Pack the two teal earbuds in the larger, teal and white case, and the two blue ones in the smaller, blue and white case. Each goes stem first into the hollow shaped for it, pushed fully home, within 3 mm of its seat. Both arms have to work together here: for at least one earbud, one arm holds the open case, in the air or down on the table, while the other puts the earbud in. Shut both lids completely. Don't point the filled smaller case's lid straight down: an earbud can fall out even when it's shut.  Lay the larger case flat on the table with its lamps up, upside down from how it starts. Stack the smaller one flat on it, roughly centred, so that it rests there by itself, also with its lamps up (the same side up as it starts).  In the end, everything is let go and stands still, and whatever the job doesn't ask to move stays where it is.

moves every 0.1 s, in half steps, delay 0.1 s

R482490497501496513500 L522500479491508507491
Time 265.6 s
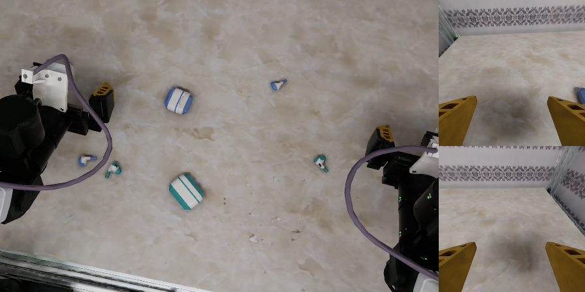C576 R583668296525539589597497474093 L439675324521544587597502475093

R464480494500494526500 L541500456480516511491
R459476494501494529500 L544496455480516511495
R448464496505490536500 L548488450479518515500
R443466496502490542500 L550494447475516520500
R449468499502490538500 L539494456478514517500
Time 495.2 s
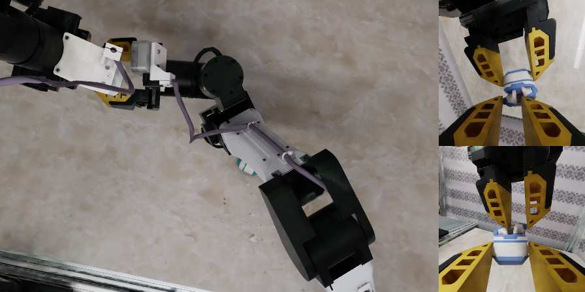C576 R454646314402482500504480598044 L451640316515596526470529409021

R500518500493500495490 L490476498506498500500
R500518500 L494478498506500500500
R500518500 L498480499507500499500
R500512500 L502480501508500497500
R500508500 L504484501508500497500
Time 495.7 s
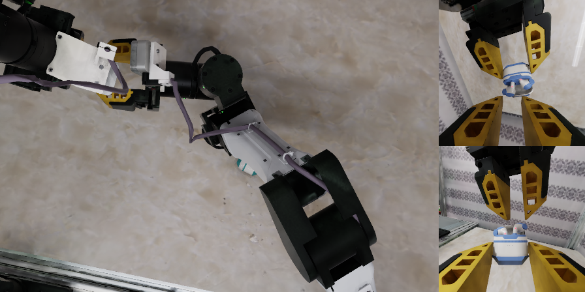C576 R454647314401483501504482598044 L449638315513596526471529409021

R500506500 L505492504
R500506500 L505498504
R500506500 L505504504
R500506500 L505504504
R500504500 L503504503
R500504500 L503504503
R500504500 L503504503
R500504500 L503504503
R500504500 L501504503
R500504500 L501504503
R500504500 L501504503
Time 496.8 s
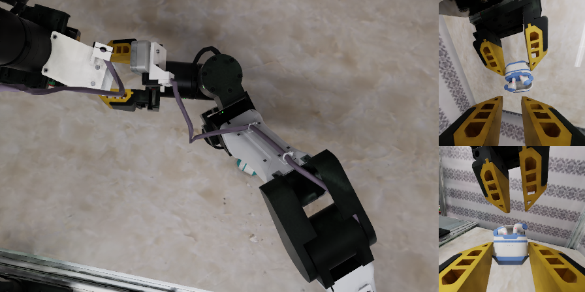C576 R454647314401484501504482598044 L449636315514595528471531409021

R500504500 L501504503
R500504500 L502504501
R500504500 L500504500
R500504500 L500504500
R500504500 L500510478490494492495
R500504500 L500512461487488484495
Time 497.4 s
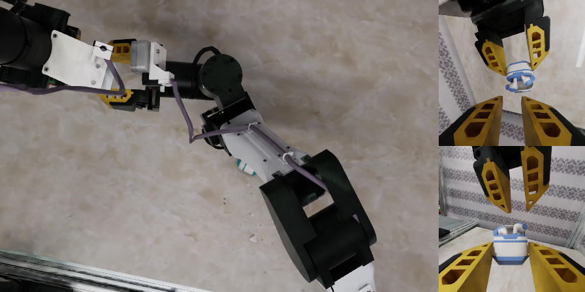C576 R454647314401484501504482598044 L449636315514595529471532410020

L502512458486488481494
L506502459487486478494
L510498465490486477494
L511502468489488478495
L511502472490490481495
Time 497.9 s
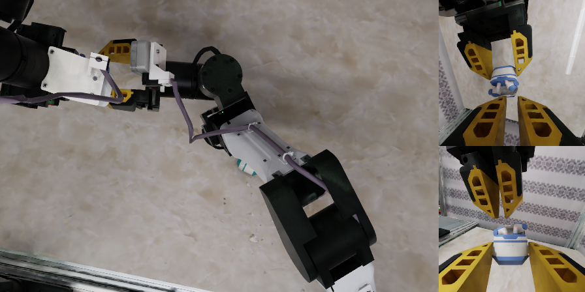C576 R454647314401484501504482598044 L449640309518596522479526406010

L513502479494490483495
L512502481493492484495
L512504481493492484500
L514502482493492484500
L511502483494492487500
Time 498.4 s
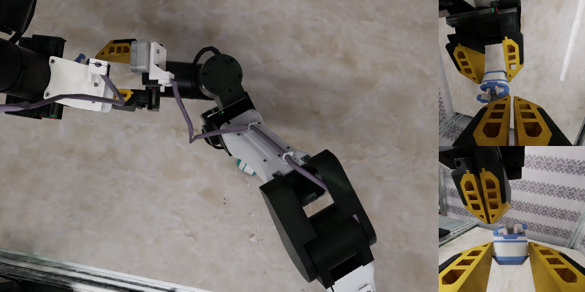C576 R454647314401484501504482598044 L450643305523595519486523404000

L510496487496494488507
L508492490497496490500
L508492490497498490500
L508492490499500491500
L506492490499500493500
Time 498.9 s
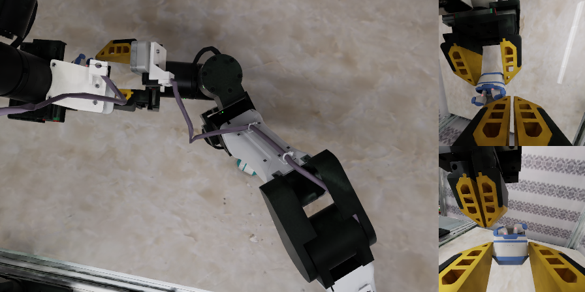C576 R454647314401484501504482598044 L450643305525595518488522403000

L506494491499500493500
L502496494
hold
hold
hold
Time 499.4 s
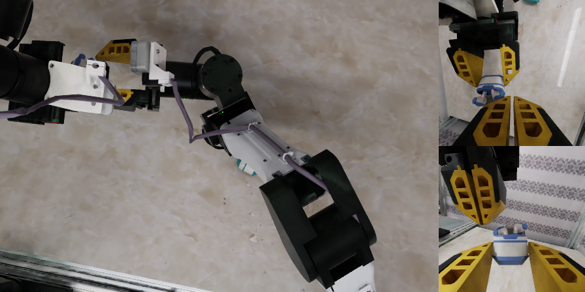C576 R454647314401484501504482598044 L451642304528594518489522403000

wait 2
L499506502
L500510504
L501514509
L503514514
L504512517
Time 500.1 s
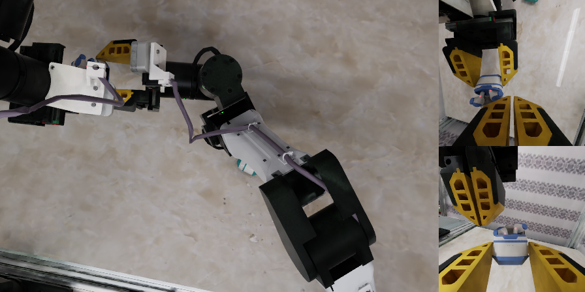C576 R454648314401484501504483598044 L451643304528594517489521403000

L503510519
L503510519
L503510519
L504510521
L506508522
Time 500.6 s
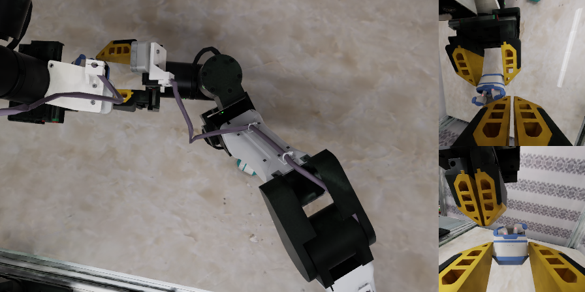C576 R454648314401484501504483598044 L451643304528594518490522403000

L506508522
L507506520
L507502520
L507502520
L507502520
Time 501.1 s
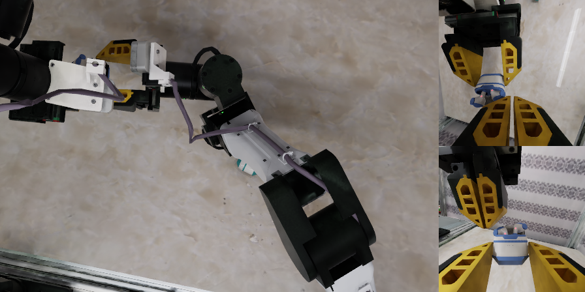C576 R454648314401484501504483598044 L451644305528594517490521403000

L506502517
L504498512
L503496508
L501498503
hold
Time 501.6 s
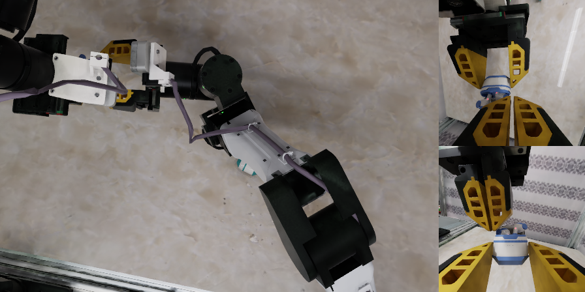C576 R454648314401484501504483598044 L451644307528594518489522403000

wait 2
L494494498
L487486495
L483476504
L478470511
L483478515
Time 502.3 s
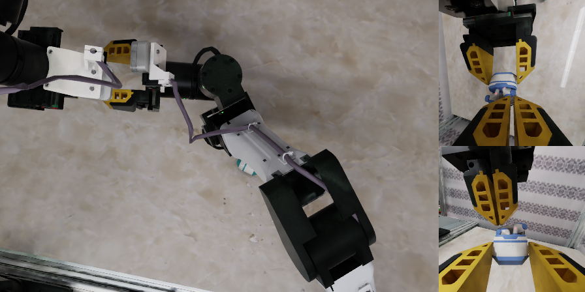C576 R454648314401484501504483598044 L450640311529593522490526404000

L488494508492500503500
L492504499488502504500
L495506491488502504500
L494504493490500503500
L494504493490500503500
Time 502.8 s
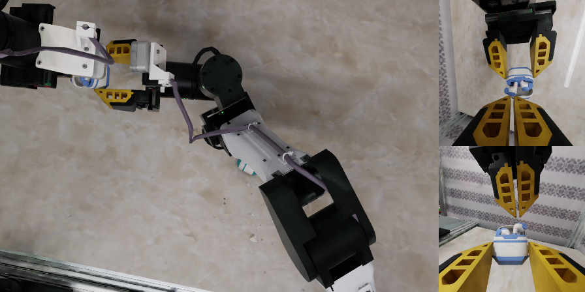C576 R454648314401484501504483598044 L449638316529593522490526404000

L494504498490500503500
L494504500490500503500
L493504495490500503500
L494504487490500503500
L496504483490500503500
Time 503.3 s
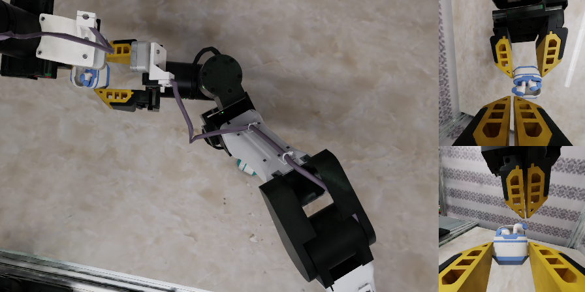C576 R454648314401484501504483598044 L449638319529593522490526404000

L495504481490500503500
L497504481491500501500
L497504481493500501500
L495504485493500501500
L496504488
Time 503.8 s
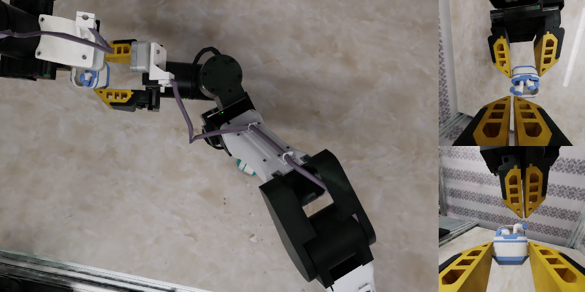C576 R454648314401484501504483598044 L449638317528594520489524404000

L497502492
hold
hold
hold
hold
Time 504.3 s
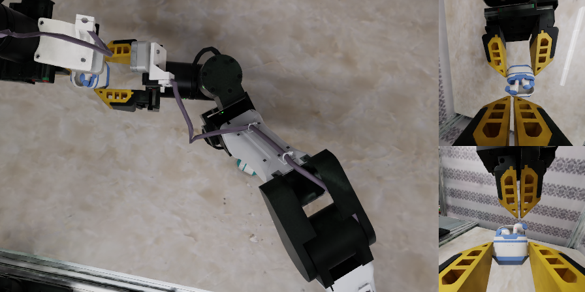C576 R454648314401484501504483598044 L448639316528594518489522403000

L504502501499506497527
L506504500497512497527
L509506499496516494515
L511508500494518493500
L512508498494520493500
L512506498495522491500
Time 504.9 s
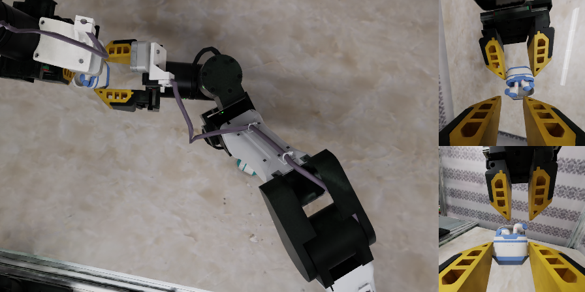C576 R454648314401484501504483598044 L449640316531594514483520404026

L510504496496516494500
L506502496497510497500
L506500496499506497500
L503500497
hold
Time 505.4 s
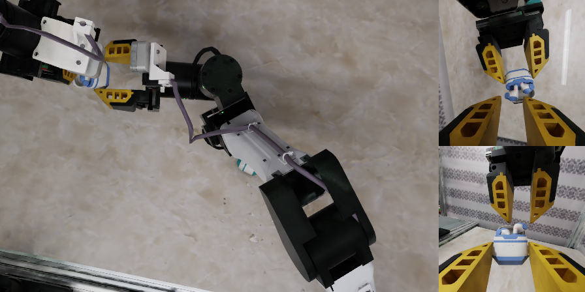C576 R454648314401484501504483598044 L450640316535593511476520405026

hold
hold
hold
R499496502 L501502503
R499494504 L502502505
R496490505 L501502507
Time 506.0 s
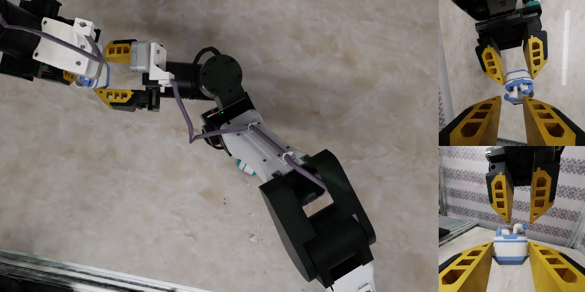C576 R454648314401484501504483598044 L450640316536593510476520405026

R494488509 L501500507
R494486510 L501498507
R494488510 L501500507
R494494509 L500504506
R497498507 L499506504
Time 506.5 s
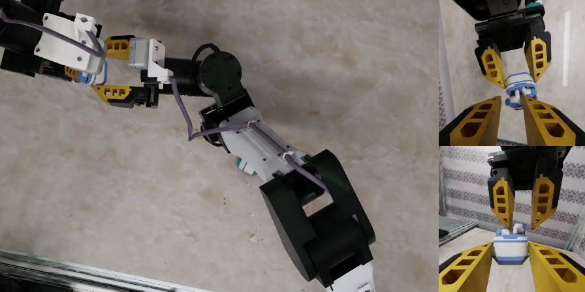C576 R453645314402483501504481598044 L451640317537593510476520405026

R498500506 L497506503
R498498506 L497504503
R498498506 L497504503
R499498504 L497502503
L497502501
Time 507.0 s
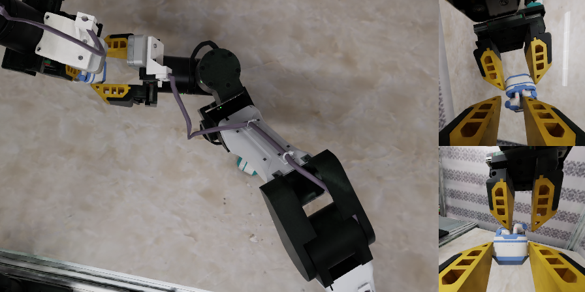C576 R453645315401483500504482598044 L451640318537593510476520405026

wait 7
L498500495
L497500492
L497500492
L497500492
L497500492
L497502492
L497500492
L499500493
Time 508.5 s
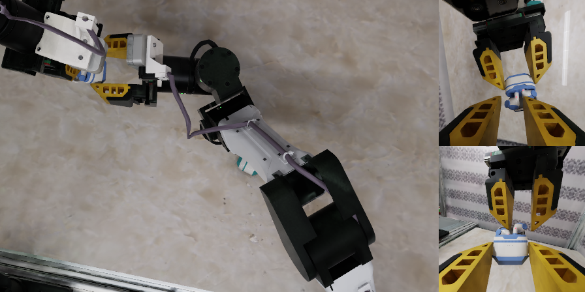C576 R453646315401484501503483599044 L451641318536593510476519405026

L499500493
R502496501 L498498495
R501496503 L500498496
R501496503
R501496503
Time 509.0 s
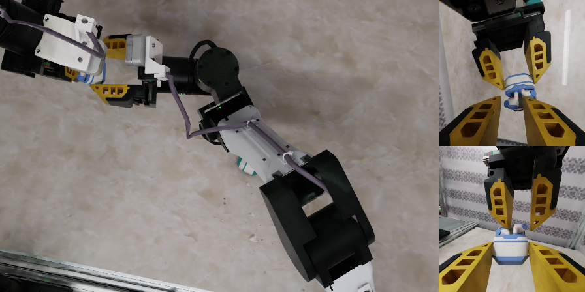C576 R453646315401484500503483599044 L450641317535593510476520405026

R501496503
R501496503
R501496503
R501496503 L499500497498500499495
R501496503 L499500497498500499495
R502496501 L501500498498500499494
R502496501 L503498499500500500494
L502498501500500500494
L503498499500500500494
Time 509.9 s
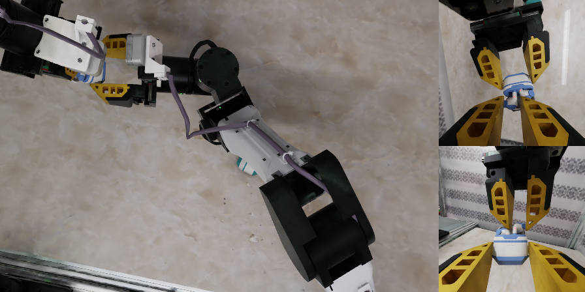C576 R453646315401484501503483599044 L450641317535593510476519405017

L500498500500500500494
L500498500500500500495
L500498500500500500495
L501498498500500500507
L500498500
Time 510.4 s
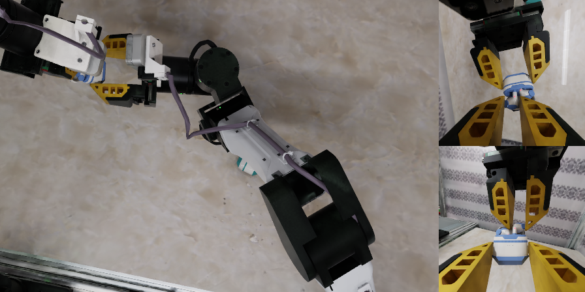C576 R453646315401484501503483599044 L450641317535593510476519405016

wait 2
L501496498
L500494496
L499494497
L499494497
L499496497
L499496497
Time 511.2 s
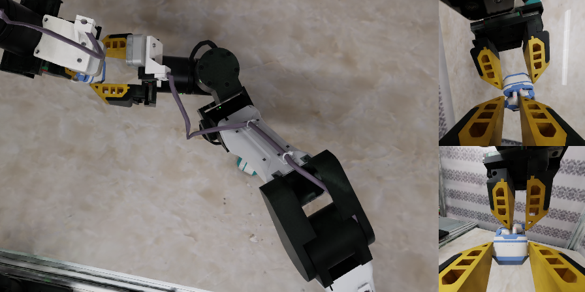C576 R453645315401484501504483598044 L450640317535593510476520405016

L499496497
L499496497
L499496497
L498496499
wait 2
R500504500
R499506502
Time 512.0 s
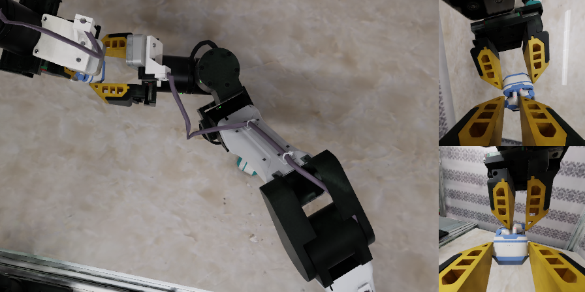C576 R453645315401483501504482598044 L450640317535593510476520405016

R499504502
R500504500 L498498499
R500504500 L496496499
R500506500 L494496498
R499506502 L494494498
R499506502 L494496498
R499506502 L494498498
R499508502 L496498499
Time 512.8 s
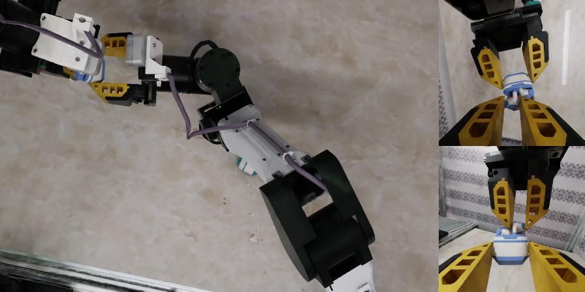C576 R453644315401483500504481598044 L450639317535593510476520405016

R499508502 L496498499
R499508502
R499508502
R500506500 L502500505
R500506500 L502498505
